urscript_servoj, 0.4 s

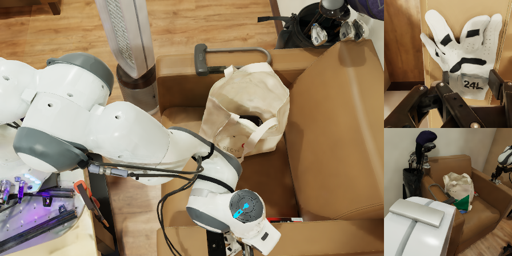R joints -37 48 2 -102 0 156 -24, 552 -377 18, 10 -3 -100, 23 97 -1, 53. Camera 360 -536 1112, 12 45 -89, 96 -28 -1
servoj([-0.6465, 0.8420, 0.0392, -1.7801, 0.0082, 2.7145, -0.4194])
rq_move(101)

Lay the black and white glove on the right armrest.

servoj([-0.6480, 0.8367, 0.0396, -1.7850, 0.0097, 2.7140, -0.4206])
rq_move(195)
